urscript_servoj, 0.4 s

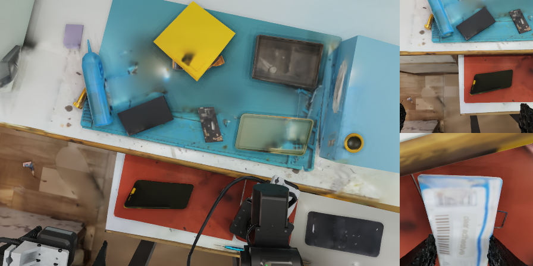R joints 11 99 65 -55 0 25, 296 -94 42, 1 1 -100, -26 -97 -1, 44. L joints 11 77 99 -84 5 11, 274 192 303, 47 0 -88, -2 -100 -2, 94. Camera 531 34 831, -13 2 -99, 20 -98 -5
servoj([0.1875, 1.7345, 1.1321, -0.9522, -0.0057, 0.4356]) # right
rq_move(136) # right
servoj([0.1972, 1.3398, 1.7265, -1.4716, 0.0912, 0.1986]) # left
rq_move(0) # left

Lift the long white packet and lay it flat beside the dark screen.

servoj([0.4250, 1.7944, 1.2056, -0.9904, -0.0029, 0.4692]) # right
rq_move(150) # right
